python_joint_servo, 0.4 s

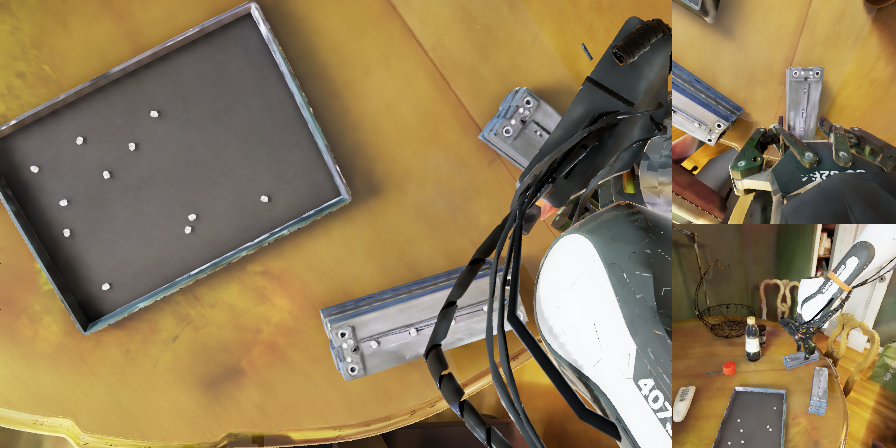R joints -4 32 -4 -119 4 151 111, 573 -94 43, 0 0 -100, 83 -56 0, 66. Camera 583 223 681, -9 -15 -98, 2 -99 15
arm.servo_j([-0.078, 0.564, -0.078, -2.073, 0.074, 2.642, 1.941])
arm.gripper.move(0.066)

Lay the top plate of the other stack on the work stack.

arm.servo_j([-0.078, 0.579, -0.075, -2.059, 0.076, 2.643, 1.938])
